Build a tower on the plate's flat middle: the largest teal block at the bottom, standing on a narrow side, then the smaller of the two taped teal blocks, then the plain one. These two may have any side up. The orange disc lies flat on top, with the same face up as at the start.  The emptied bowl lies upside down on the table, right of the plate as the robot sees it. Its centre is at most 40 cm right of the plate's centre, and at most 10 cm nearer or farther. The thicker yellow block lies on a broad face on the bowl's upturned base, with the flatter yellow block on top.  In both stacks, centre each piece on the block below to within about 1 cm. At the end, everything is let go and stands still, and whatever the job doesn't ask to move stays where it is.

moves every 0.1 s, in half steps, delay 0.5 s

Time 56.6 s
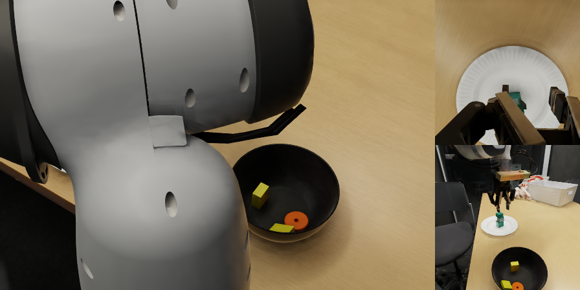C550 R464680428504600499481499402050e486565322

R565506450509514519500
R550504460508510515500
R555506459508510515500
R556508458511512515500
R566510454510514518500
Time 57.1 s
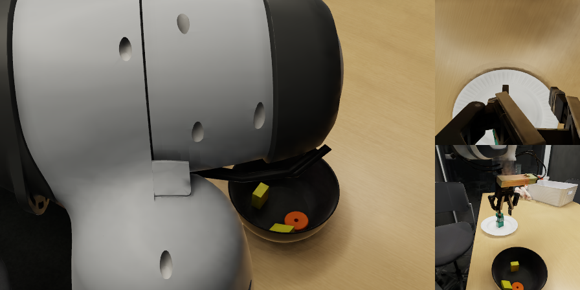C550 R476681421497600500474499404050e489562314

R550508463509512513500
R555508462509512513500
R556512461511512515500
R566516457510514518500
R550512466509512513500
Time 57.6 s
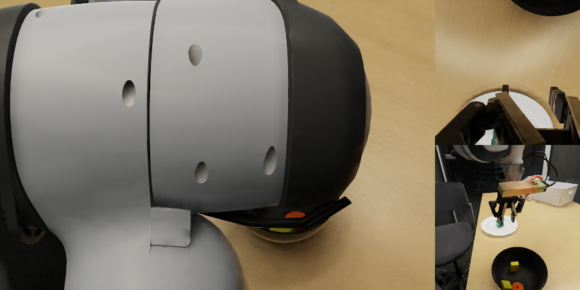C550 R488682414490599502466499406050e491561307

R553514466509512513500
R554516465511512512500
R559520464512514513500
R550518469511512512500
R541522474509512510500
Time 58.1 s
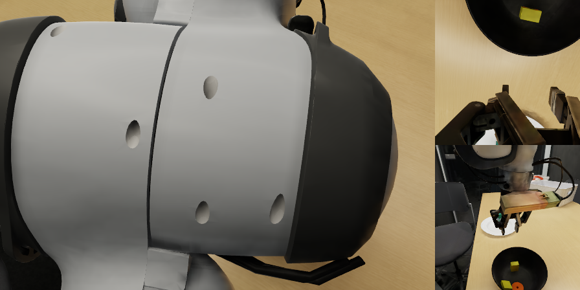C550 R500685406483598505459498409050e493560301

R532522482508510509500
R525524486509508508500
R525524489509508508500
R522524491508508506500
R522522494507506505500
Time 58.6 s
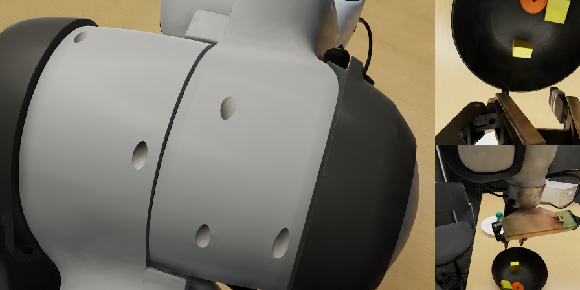C550 R511688400478597508452497412050e495560299

R519522497505506503500
R518522500505506503500
R518524500505506503500
R520524498505504503500
R516520499505504503500
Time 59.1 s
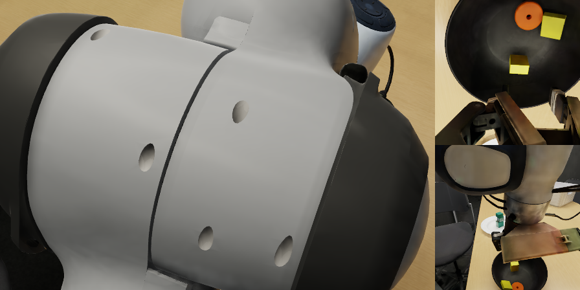C550 R516691396474596511449496414050e496560298

R513516502
R510512505
R508512506
R508512506
R507510502
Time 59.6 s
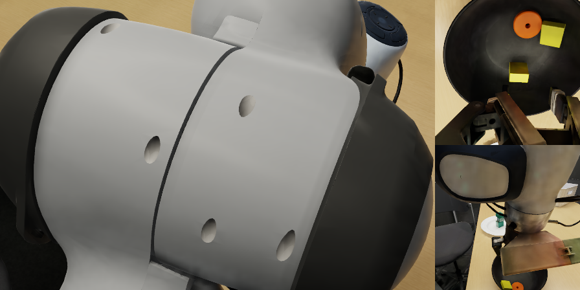C550 R518693395473595512447496415050e497560299

R504508502
R501504501
hold
hold
hold
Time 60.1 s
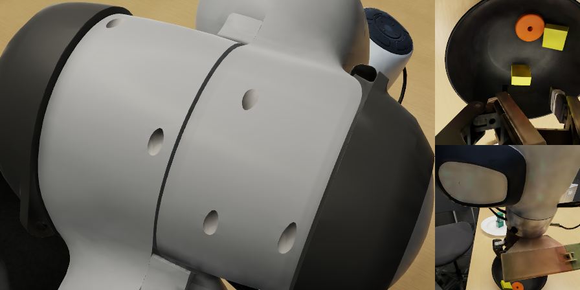C550 R519694395472595514446497416050e497561300

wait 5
R500508503
R500516506
R501532507
R502544509497500500500
R501540507
R498538507
R497534511
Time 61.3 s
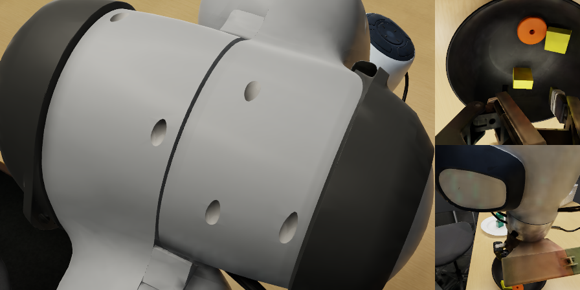C550 R519695395472595515446498416050e497561301

R495530512
R496526514
R495522512
R495520512
R494520514
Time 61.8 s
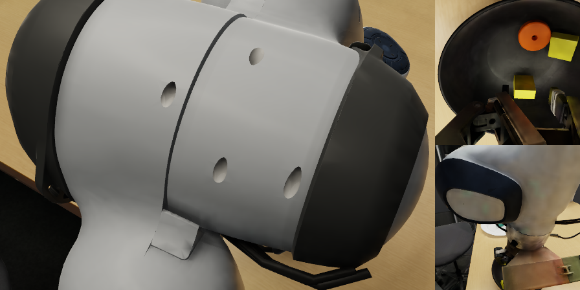C550 R519701395472595515446497416050e498561306

R495516512
R495514512
R494512511
R495508512
R497506511
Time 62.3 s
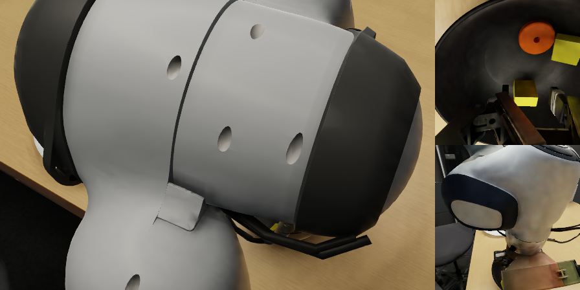C550 R518705396472595515446497416050e498562310

R497504511
R498504510
R498502510
R498502510
R498502510
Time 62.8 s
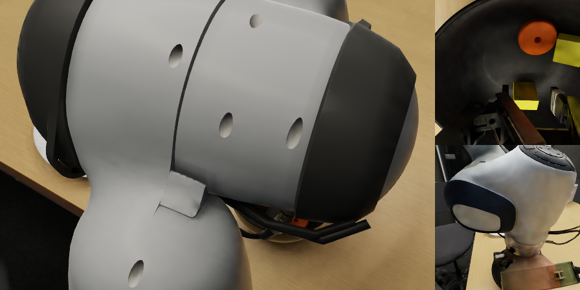C550 R517707396472595514446497416050e498562312

R500504508
R500502506
hold
hold
hold
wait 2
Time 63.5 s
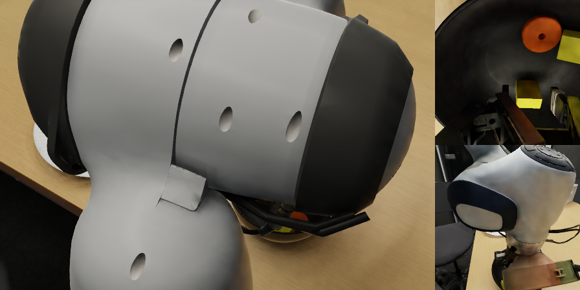C550 R517707397472595514446497416050e498562313

R500498497500500500460
R500498497500500500460
R500498497500500500460
R500498497500500500463
R500498497500500500473
R500498497500500500473
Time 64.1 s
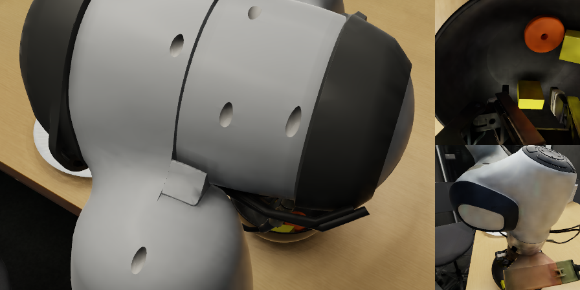C550 R517707398472595514446497416048e498563314

R500498497500500500473
hold
hold
hold
hold
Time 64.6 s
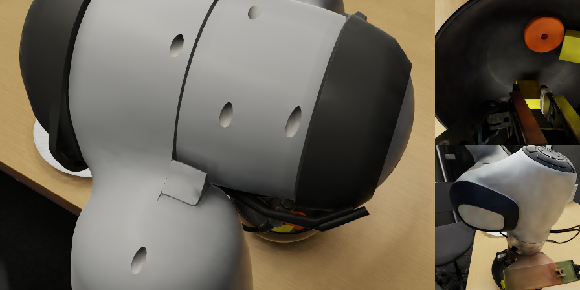C550 R517707398472595514446497416027e498563314

R501476501
R503452506
R508424509496498490490
R511402509491494481490
R522400518489492470490
R531406529487490461490
R545426538484490455490
R555446547481490452490
R568466555479492452490
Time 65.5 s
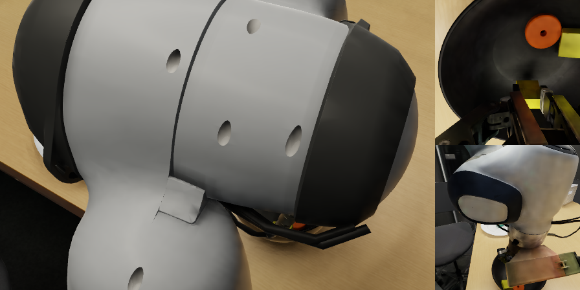C550 R518702399475596513447498415027e497562310

R574480562479492452490
R581494570477492451490
R582506574479492449490
R582514580479492449490
R580518581479492449490
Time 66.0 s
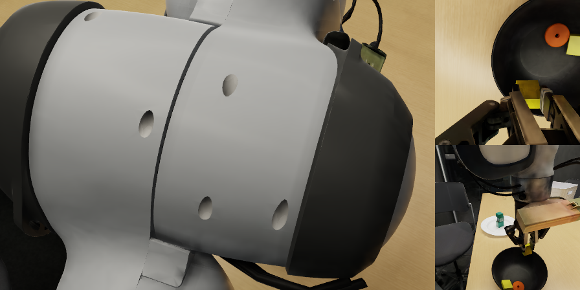C550 R523686406500600507456506410027e495561303

R582522582480492448490
R580524584480490448490
R577530584482490447490
R575532583482492447490
R573536585483492445490
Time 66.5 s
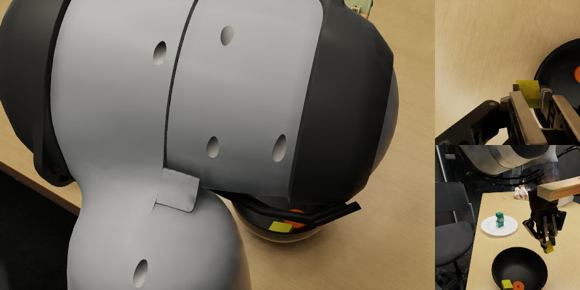C550 R535683417531595499466510406027e495563315

R575540583483492445490
R573546582485490444490
R573552579485490444490
R567558575485490444490
R559558566487492447490
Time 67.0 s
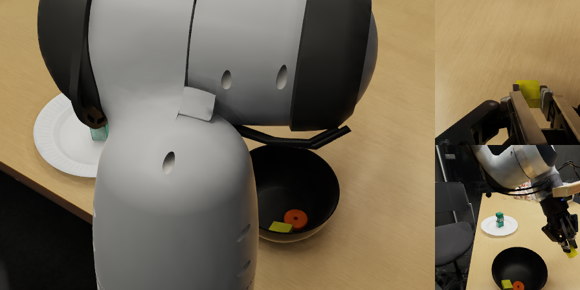C550 R548686429559581494478508403027e496570332

R544544552492494459490
R533540543495494464490
R527534533496494466490
R524528527496496469490
R519528521499498474490
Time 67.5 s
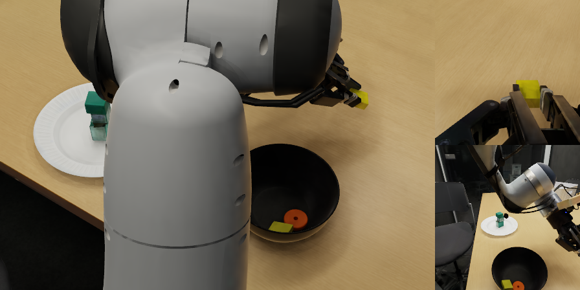C550 R559695440581559493489503401027e495582350

R513524518501500483490
R513520515502500487490
R513514512503500489490
R513512512503500489490
R512514511502500490490
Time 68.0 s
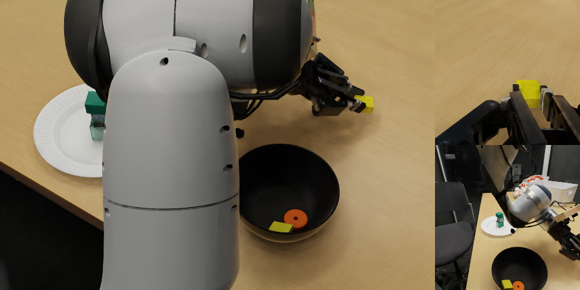C550 R562703445590544494494499400027e492593360

R511512509502500490490
R509510510503500492490
R509508510503500492490
R509506510503500492490
R509504510503500492490
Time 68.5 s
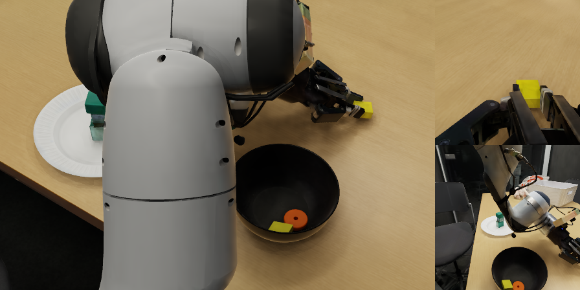C550 R563707445591541494494498400027e491597363

R511502509503500492490
R511502509503500492490
R511502509503500492490
R508502509503500492490
R505502506502502493490
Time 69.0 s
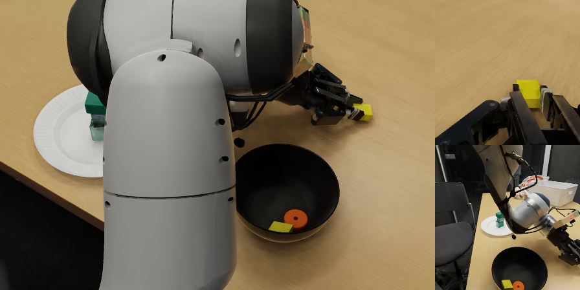C550 R563709445591541494494498400027e491598364

hold
hold
hold
R500496497
R500498497
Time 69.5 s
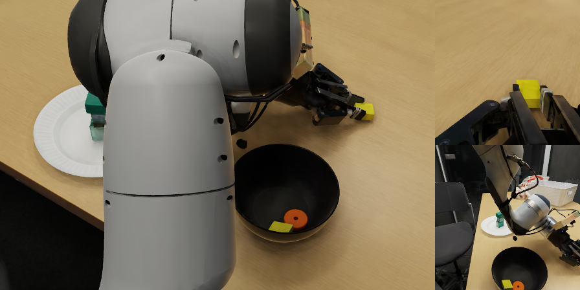C550 R564709446592539495494500400027e490599365

R499498496
R499498496
R499498496
R499498496
R499498496
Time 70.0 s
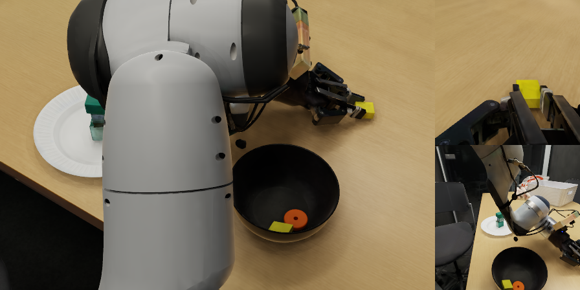C550 R564709447593537494494500400027e490601366

R499498496
R499498496
R499498496
R499498496
R499498496
R499500496
R499500496
R499500496
R499500496
R499500496499500501518
R499502496499500501518
R499502499499500501518
R499502499499500501511
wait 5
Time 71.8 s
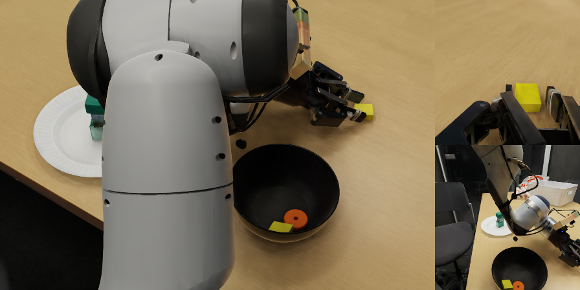C550 R564709447593537494494500400044e490600366

hold
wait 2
R487480504
R474460504
R463444495506512500500
R459434481511524501500
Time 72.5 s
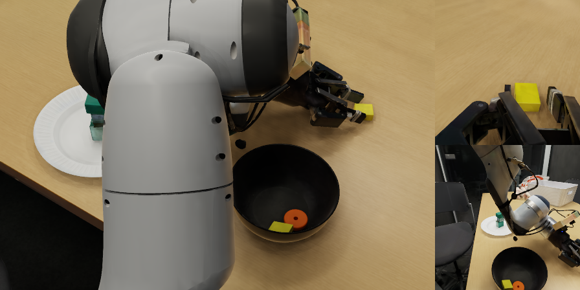C550 R564709446593537494494499400045e490600365

R457438466516536499500
R460446458518542500500
R463456453520546498500
R466466453523550496500
R467470451523550496500
R466474453526552496500
R464474451526552496500
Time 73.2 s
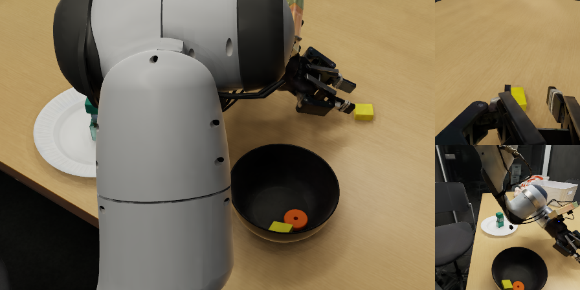C550 R557700443590540485482503402045e488595362

R464474451526552496500
R465474448524552494500
R465474448524552494500
R466478447524552494500
R469478447524552494500
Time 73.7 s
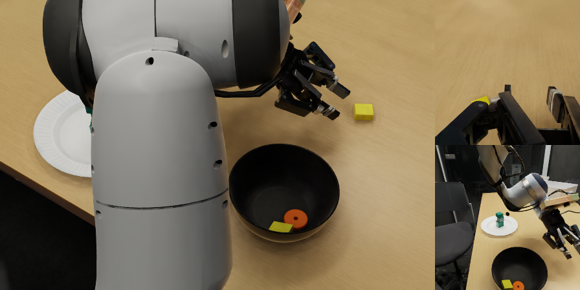C550 R550693432581545462453513413045e487593361

R472480445524554494500
R473482443524554494500
R472484439523554493505
R472488436523554493505
R471490432522554494500
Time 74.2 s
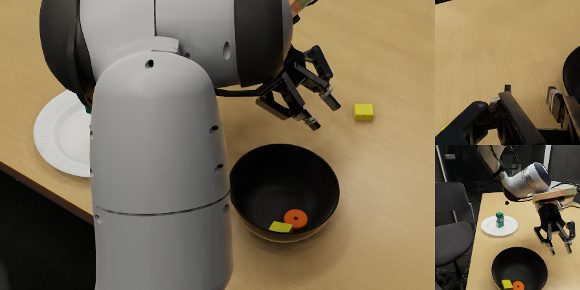C550 R542689421566552445428522434045e487590358

R470492430522554494500
R470494428522554494500
R470496428522554494500
R470502428522554494500
R470510430524554494500
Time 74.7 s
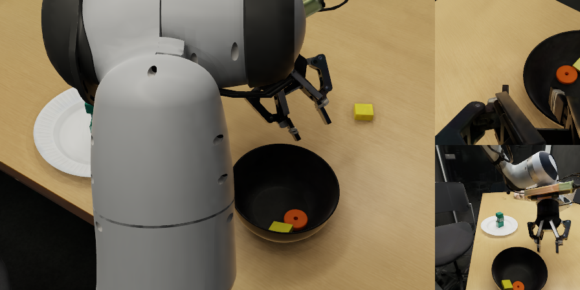C550 R535687411546560434411528464050e489585354

R483512451519540494500
R485518457517538492500
R488522463516536494500
R488528465516536494500
R494522476513526494500
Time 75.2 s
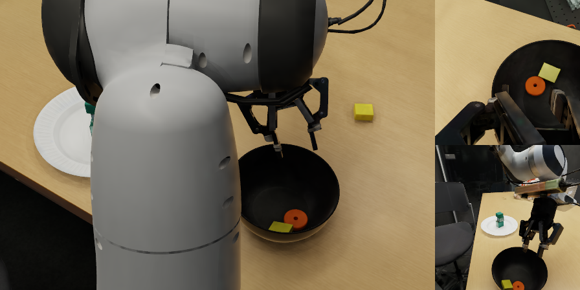C550 R528686399523568430404529497050e492579347

R500522482510524493500
R501522489510522493500
R500524492509522492500
R505526493509522492500
R505524493507522493500
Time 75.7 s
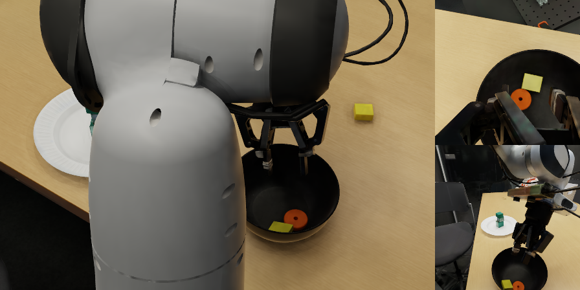C550 R524688392508574433406527519050e494573340

R506524495507522493500
R506520495507520493500
R509516498507514493500
R507510499505510493500
R508506500503508495500
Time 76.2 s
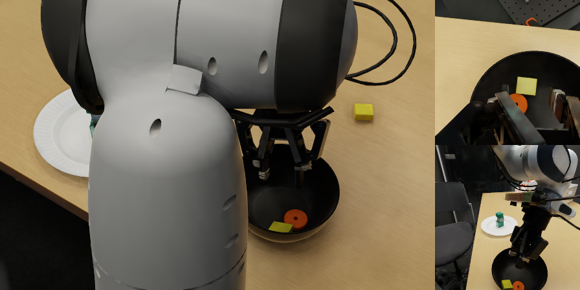C550 R522692389501577436408526530050e495572337

R510504502502508493500
R510504502502508493500
R510506502502508493500
R510506502502506493500
R507504502
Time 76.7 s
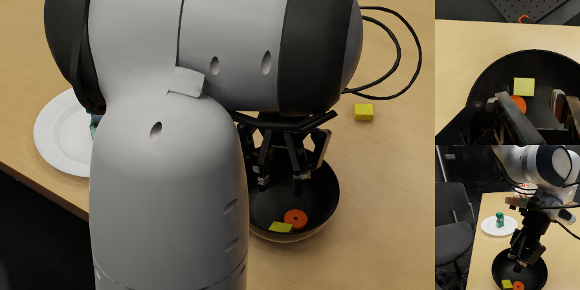C550 R522694388497578438410525536050e496572337

R506502500
hold
hold
hold
R503514497500498500500
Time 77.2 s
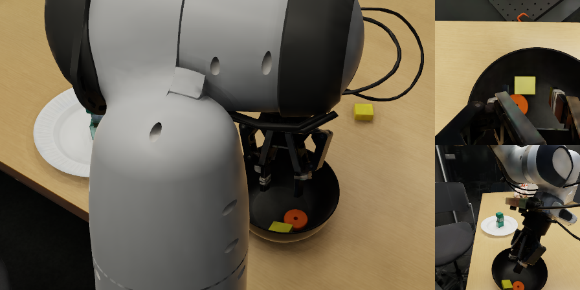C550 R522694389497579439412527539050e496571336

R503526495501496501500
R505544490
R506554489500494503500
R506550492500494503500
R506546489497494503500
R505538488497494503500
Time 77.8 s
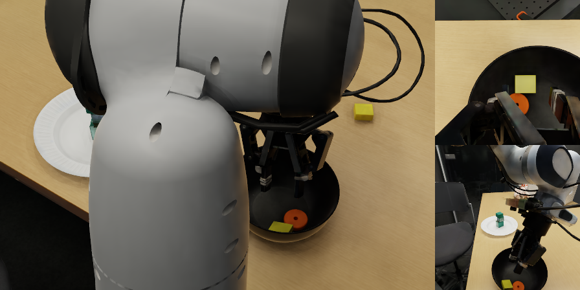C550 R523695389497579439413527540050e496572336

R505532488497494503500
R505526490498494504500
R505522490498494504500
R505520488498494504500
R505520488498494504500
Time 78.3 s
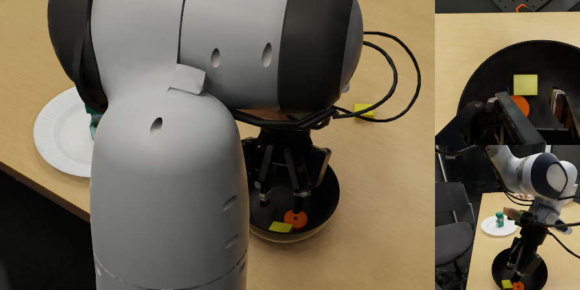C550 R523702386498580440412527540050e496572338

R505516490500494503500
R505512490500494503500
R505508490
R505506493
R506502495
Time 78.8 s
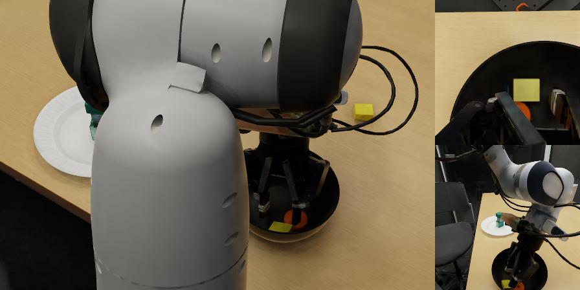C550 R522706384497580440412527540050e496573338

R506500497
R507500499
R507498499
R507498499
R507498499
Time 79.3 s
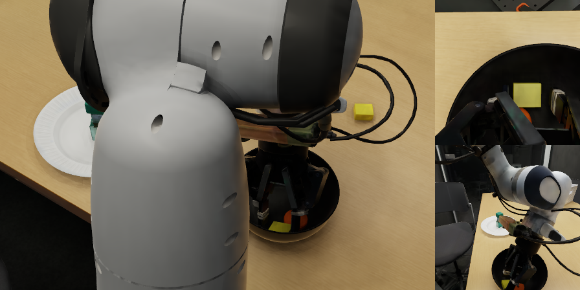C550 R522708382497580440412527540050e496573338

R506498500
hold
hold
hold
hold
hold
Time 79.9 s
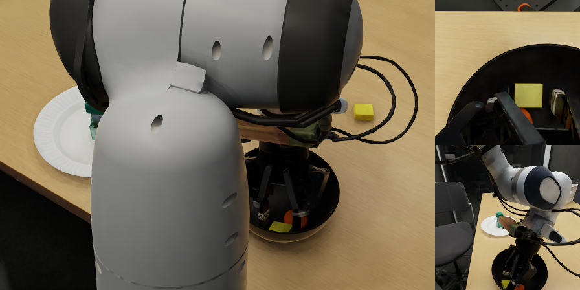C550 R523708382497580440411526538050e496573338

R499500501499502499460
R499500501499502499460
R499500501499502499460
R499500501499502499463
R500500500499502499469
R500500500499502499469
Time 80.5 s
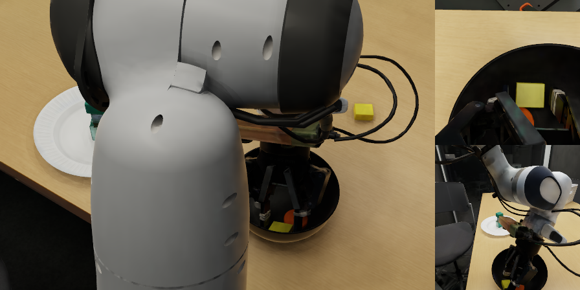C550 R523708382498580440411526537049e496573338

R500500500499502499469
hold
hold
hold
hold
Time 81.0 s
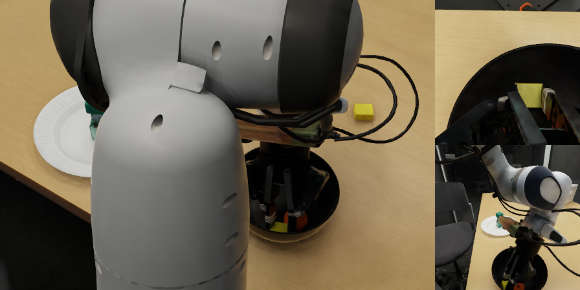C550 R523708382498580440411526537031e496573338

R500474500
R499450499501500501490
R509416516505494503490
R518390529512490505490
R531398547517486507490
R541418560516484509490
R547442565516482509490
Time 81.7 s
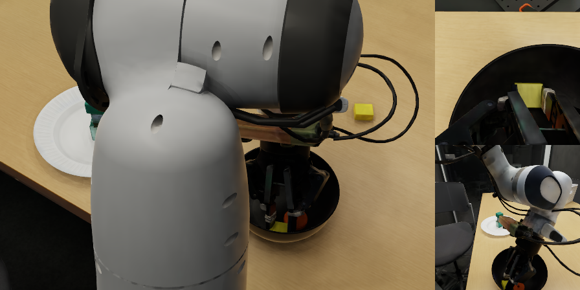C550 R523707382498580440411527538031e496572337

R538468549509484508490
R541482555509484508490
R543490563509484508490
R552494577511482509490
R543500566508484509490
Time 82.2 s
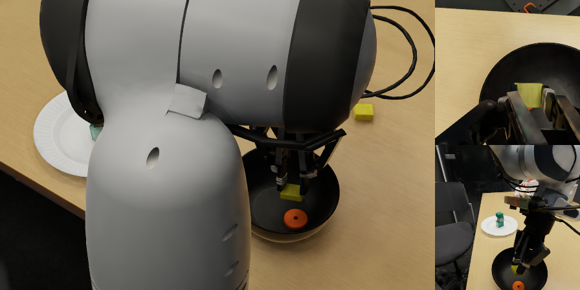C550 R527691390499584446410523537031e497569331

R546506572509484508490
R544510579511484509490
R549510591514482509490
R538512576512486511490
R538516581513486512490
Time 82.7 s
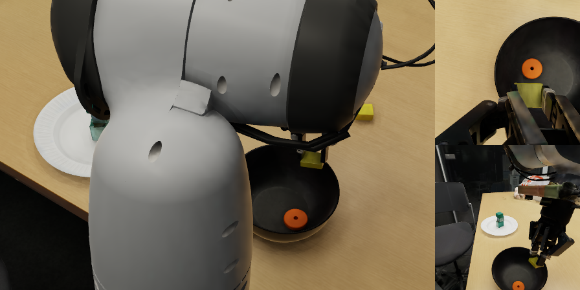C550 R535686400501588453407518532031e498570333

R540520587515486511490
R547522598516484512490
R535522581515486511490
R538526584515486511490
R539530589516484512490
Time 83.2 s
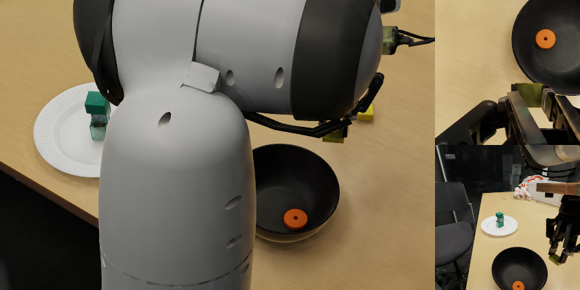C550 R544685411503591458404515525031e500573339

R543530596516484512490
R547538600518482511490
R547546603519482512490
R535544587516484509490
R532552581516484509490
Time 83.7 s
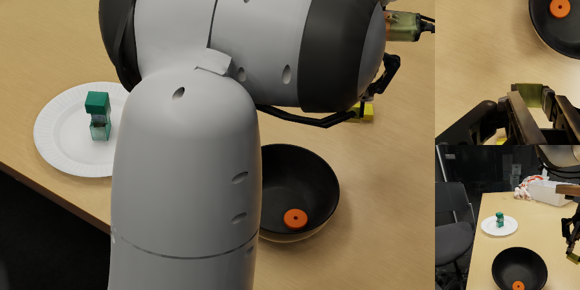C550 R552686423503593464403511520031e503579346

R527554575516484509490
R519546563514486509490
R513548553514488509490
R509548546514488509490
R503546540512488508490
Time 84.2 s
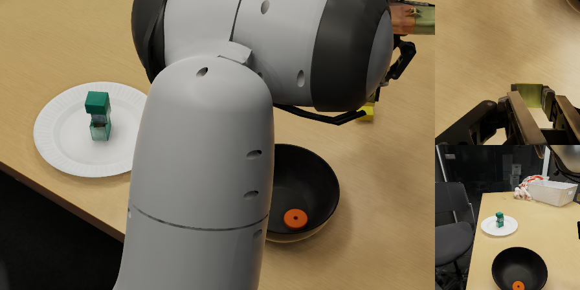C550 R561691436502596472401506514031e507587353

R501544531509490508490
R498540528508492506490
R496536525508494506490
R494530524508494506490
R496528522508494506490
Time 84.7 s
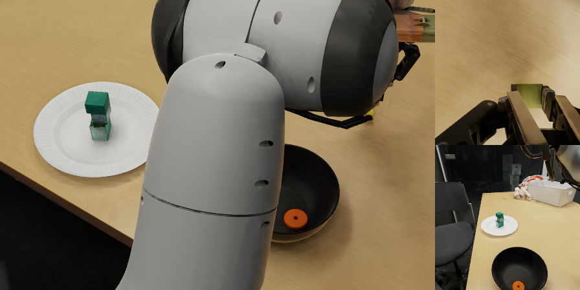C550 R565698443501597477400503509031e510593357

R495528521508494506490
R496524520508494506490
R496522520508494506490
R495520518508494506490
R493518519508494506490
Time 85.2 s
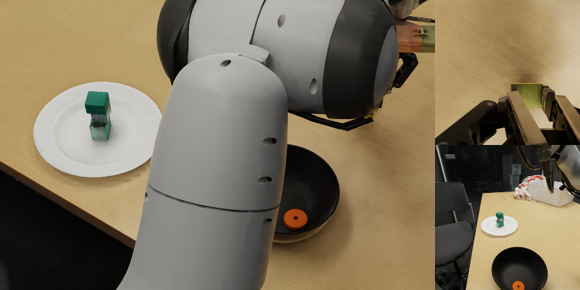C550 R565703444501598478400503508031e511595359

R492516518505494506490
R493514517505496506490
R493512517505496506490
R493510517507496505490
R495510518507496505490
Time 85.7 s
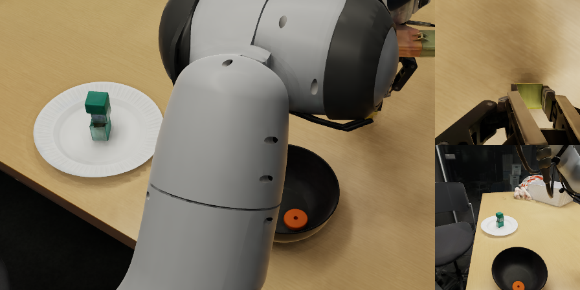C550 R565706444501598478400503507031e511596360

R495510515507496505490
R498508510504496504490
R500506506
R501506504
R500504503
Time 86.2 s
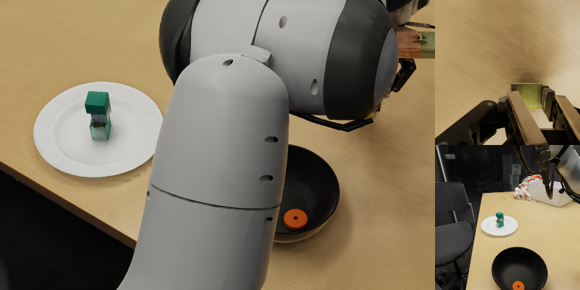C550 R565706445500598479400502507031e511597360

R500504503
R499504501
R500504500
R499504499
R499504499
